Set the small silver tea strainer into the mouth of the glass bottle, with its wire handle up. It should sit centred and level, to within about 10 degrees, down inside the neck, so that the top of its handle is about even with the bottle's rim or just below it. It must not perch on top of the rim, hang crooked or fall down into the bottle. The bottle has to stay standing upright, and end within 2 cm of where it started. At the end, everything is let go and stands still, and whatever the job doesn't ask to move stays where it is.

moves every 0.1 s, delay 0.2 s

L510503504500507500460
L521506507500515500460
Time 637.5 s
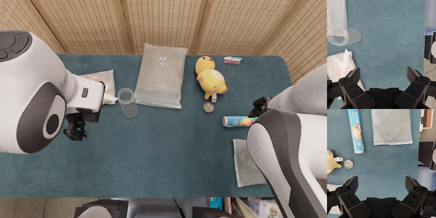C568 R569637288500600502495502400085e562555168 L447637297501600500493500400085e437555179

L531510511500515500460
L533511513500512500460
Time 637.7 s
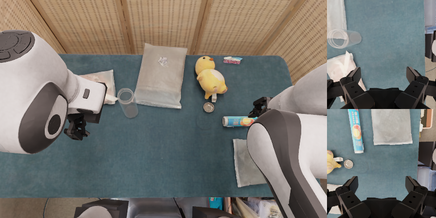C568 R569637288500600502495502400085e562555168 L451638298501600501482501402073e436554181

L529509512500510500462
L530509511499511500472
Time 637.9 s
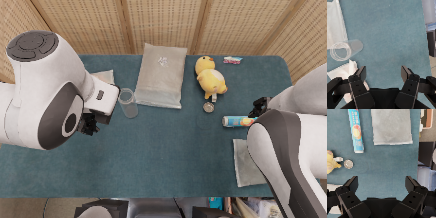C568 R569637288500600502495502400085e562555168 L458640301501600501473501404054e435552185

L531509512500512500481
L531510512500511500490
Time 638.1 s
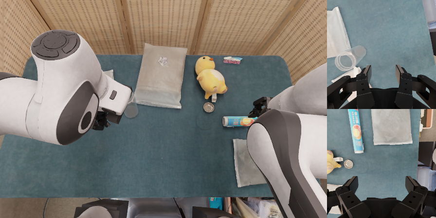C568 R569637288500600502495502400085e562555168 L464642303501600500465500406035e436550189

L530511512500510499500
L530510512499511499500
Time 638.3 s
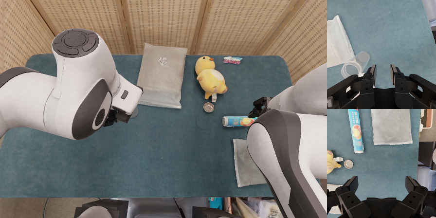C568 R569637288500600502495502400085e562555168 L471644305500600501457501410026e436549194

L530510512500511500500
L531510511500511500500
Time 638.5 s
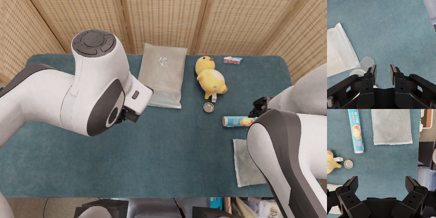C568 R569637288500600502495502400085e562555168 L476647307501600500450501414025e438548199

L531511512500511500500
L528510512499510500500
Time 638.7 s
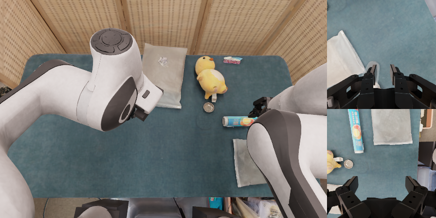C568 R569637288500600502495502400085e562555168 L483649309501600501443501418025e439547204

L530511512499511500500
L531511512500512500500
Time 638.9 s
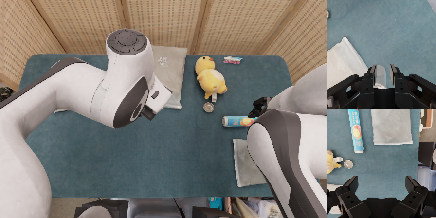C568 R569637288500600502495502400085e562555168 L489651312501600500436500423025e441547210

L529511511500511500500
L529512512500511500500
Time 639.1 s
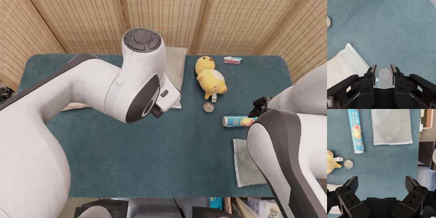C568 R569637288500600502495502400085e562555168 L495653314501600500429501429025e443546215

L529512513500511500500
L529512512500510501500
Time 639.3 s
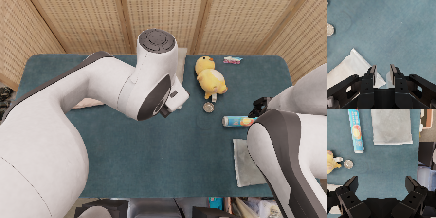C568 R569637288500600502495502400085e562555168 L501656316501600500424501435025e446547220

L530513511500511501500
L530513512500512500500
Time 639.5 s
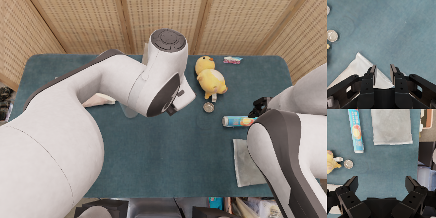C568 R569637288500600502495502400085e562555168 L508658318501600500419500441025e449548226

L528512512500511500500
L528514512500511500500
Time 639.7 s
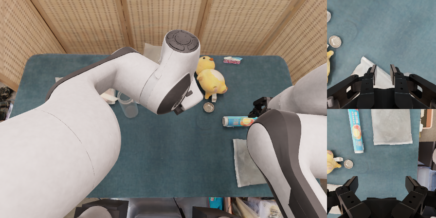C568 R569637288500600502495502400085e562555168 L514661320501600500414501449025e452549231

L529514512500511500500
L528514511500510500500
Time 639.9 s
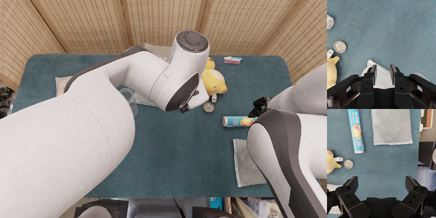C568 R569637288500600502495502400085e562555168 L519663323501600500410501456025e454551236

L528515512500511501500
L529515512500512501500
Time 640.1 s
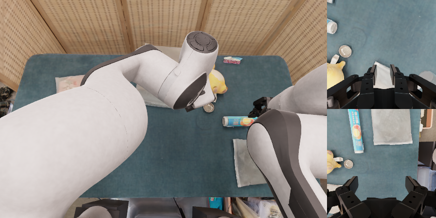C568 R569637288500600502495502400085e562555168 L526667325501600500407501463025e457553241

L528516511500511500500
L527517511500511500500
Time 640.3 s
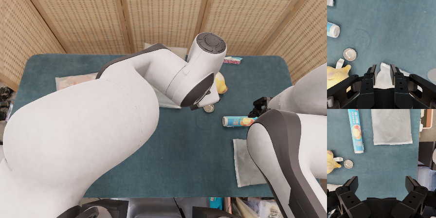C568 R569637288500600502495502400085e562555168 L531669327500600500404500472025e461555246

L527517512500511500500
L527517511500510501500
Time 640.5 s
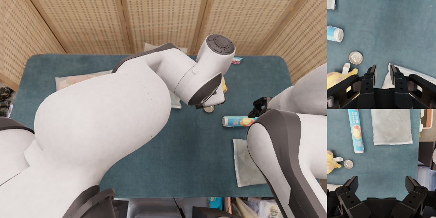C568 R569637288500600502495502400085e562555168 L537673329501600500402501480025e464558250

L527520510500511501500
L525521511500512501500
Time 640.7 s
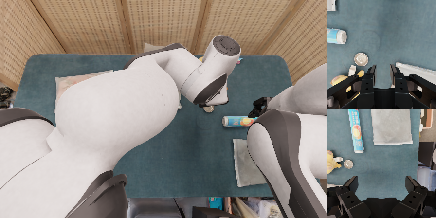C568 R569637288500600502495502400085e562555168 L543677331501600500401500488025e467562254

L524520510500511500500
L522523510500505500500
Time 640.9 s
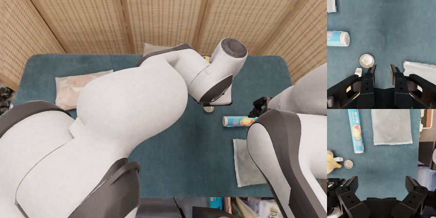C568 R569637288500600502495502400085e562555168 L548681333500600500400500497025e470566258

L519523508
L517522508
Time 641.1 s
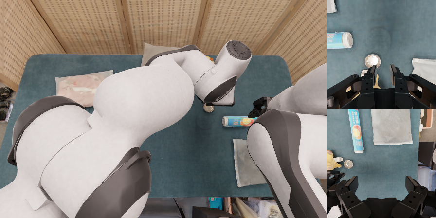C568 R569637288500600502495502400085e562555168 L553685334500600500400500502025e473571262

L512516506
L507513504
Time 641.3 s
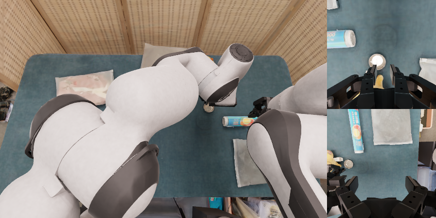C568 R569637288500600502495502400085e562555168 L556690336500600500400500502025e476574264

L503512503
L503513503
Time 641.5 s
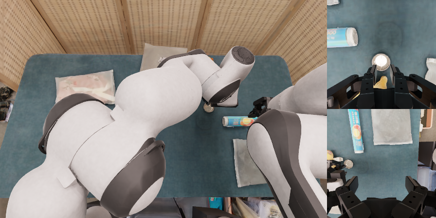C568 R569637288500600502495502400085e562555168 L558692336500600500400500502025e477577266

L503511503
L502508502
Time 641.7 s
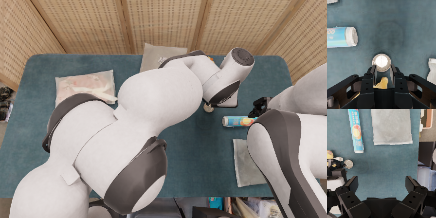C568 R569637288500600502495502400085e562555168 L558695337500600500400500502025e478578267

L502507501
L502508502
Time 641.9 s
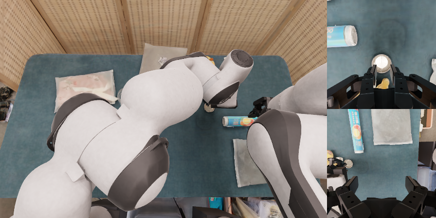C568 R569637288500600502495502400085e562555168 L559697337500600500400500502025e479579267

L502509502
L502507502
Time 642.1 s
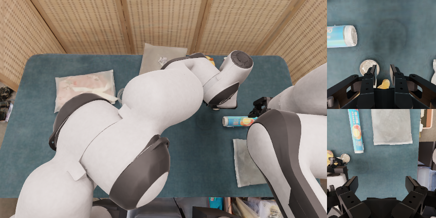C568 R569637288500600502495502400085e562555168 L559698337500600500400500502025e479580268

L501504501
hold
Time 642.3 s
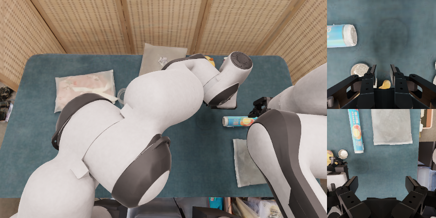C568 R569637288500600502495502400085e562555168 L559700337500600500400500502025e480581268

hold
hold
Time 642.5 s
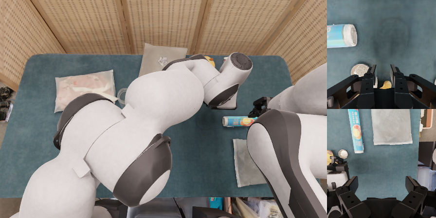C568 R569637288500600502495502400085e562555168 L560700337500600500400500502025e480581268

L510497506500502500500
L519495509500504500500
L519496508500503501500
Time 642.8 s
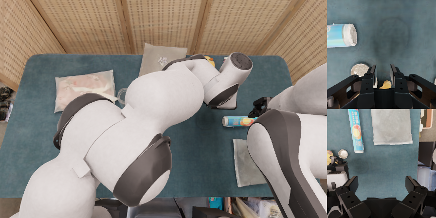C568 R569637288500600502495502400085e562555168 L560699338500600500400500503025e481582269

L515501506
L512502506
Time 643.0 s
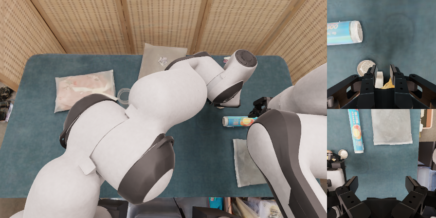C568 R569637288500600502495502400085e562555168 L565698340500600500400500505025e482585269

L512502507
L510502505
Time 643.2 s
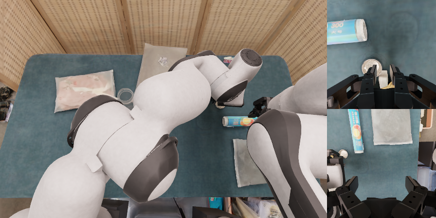C568 R569637288500600502495502400085e562555168 L567698341500600500400500505025e484587270

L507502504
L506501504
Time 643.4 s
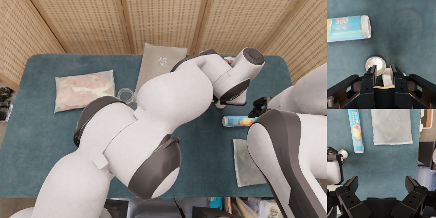C568 R569637288500600502495502400085e562555168 L570699342500600500400500505025e485589270

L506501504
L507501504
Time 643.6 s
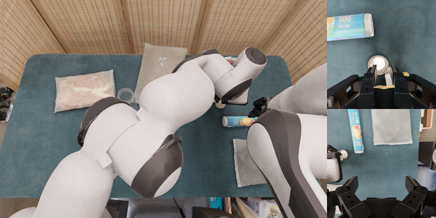C568 R569637288500600502495502400085e562555168 L571699342500600500400500505025e486591271

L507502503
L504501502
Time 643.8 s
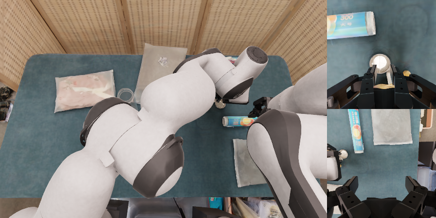C568 R569637288500600502495502400085e562555168 L572699343500600500400500505025e487592271

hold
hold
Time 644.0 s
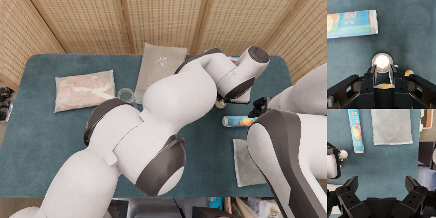C568 R569637288500600502495502400085e562555168 L573699343500600500400500505025e488593271

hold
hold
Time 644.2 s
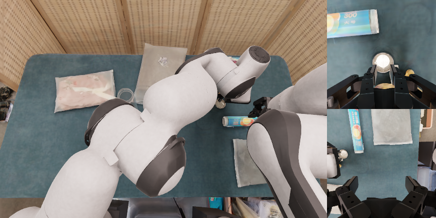C568 R569637288500600502495502400085e562555168 L573699343500600500400500505025e488594271

hold
L500502500504493500500
L500504500508487500500
L501509497511486500500
L500511495511485501500
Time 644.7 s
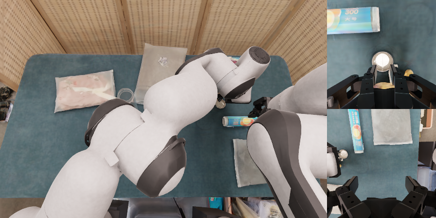C568 R569637288500600502495502400085e562555168 L573700344499600506400500495025e489592270

L499511499507491501500
L499509501502498500500
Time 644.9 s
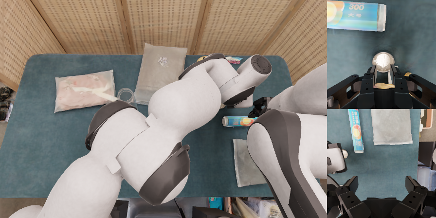C568 R569637288500600502495502400085e562555168 L574702343498599513401500484025e490591267

L499507503500500499491
L499508503500500499491
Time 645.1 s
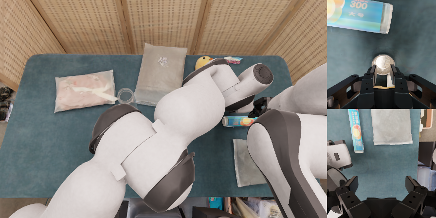C568 R569637288500600502495502400085e562555168 L574704343497599515402499482025e491591266

L502506499500501500488
L502504499500500500494
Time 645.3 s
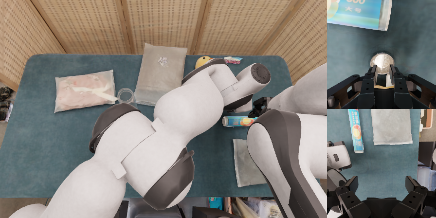C568 R569637288500600502495502400085e562555168 L573706344497599515402500482016e491592267

L501501501500500500485
L499501501500500500489
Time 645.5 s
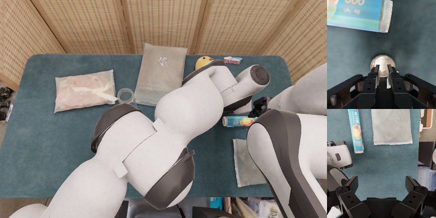C568 R569637288500600502495502400085e562555168 L574706343497599515402500483011e492593267

L500500500500500500492
hold
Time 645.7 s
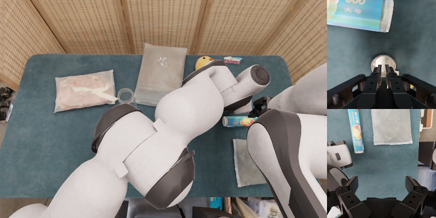C568 R569637288500600502495502400085e562555168 L573706343497599515402500483002e492593267

hold
hold
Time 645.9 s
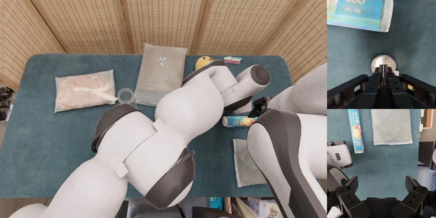C568 R569637288500600502495502400085e562555168 L573706343497599515402500482002e492593267

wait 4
L500497500
L500493499
L500480496
L499471493
